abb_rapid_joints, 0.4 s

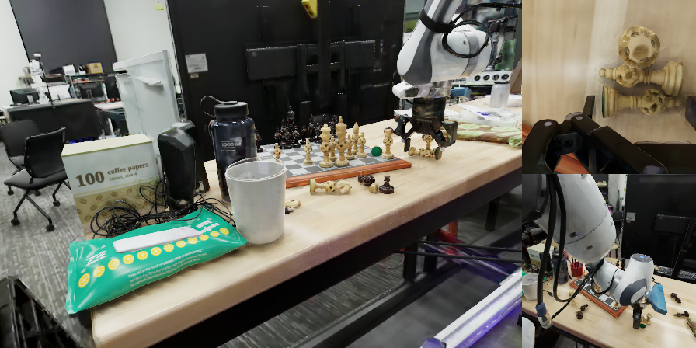R joints -54 -4 27 -151 1 155 -125, 407 -212 11, 10 -7 -99, -99 -13 -9, 83. Camera -70 576 275, 82 -47 -33, -52 -85 -8
MoveAbsJ [-53.6,-3.9,27.0,-151.0,1.3,154.9,-125.2], vmax, fine, tool0;
g_MoveTo 82.7;

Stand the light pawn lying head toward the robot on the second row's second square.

MoveAbsJ [-53.6,-3.7,27.1,-150.8,1.3,154.9,-125.2], vmax, fine, tool0;
g_MoveTo 78.6;
